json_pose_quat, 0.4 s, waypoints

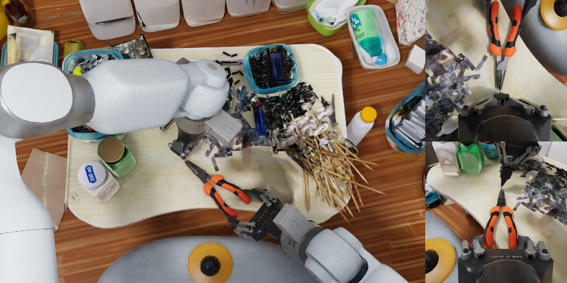R 318 -60 14, 45 54 -71, 77 -64 0, 64. L 420 53 25, -15 15 -98, -78 59 21, 1. Camera 89 -6 1246, 29 0 -96, -1 -100 0
{"right": {"position": [0.318, -0.060, 0.014], "rotation": [0.163, -0.836, -0.394, -0.345], "gripper": 0.064}, "left": {"position": [0.420, 0.053, 0.025], "rotation": [0.033, 0.439, -0.892, -0.101], "gripper": 0.001}}

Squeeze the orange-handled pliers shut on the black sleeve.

{"right": {"rotation": [0.163, -0.836, -0.394, -0.344], "gripper": 0.030}, "left": {"position": [0.421, 0.054, 0.025], "rotation": [0.031, 0.440, -0.892, -0.102], "gripper": 0.000}}
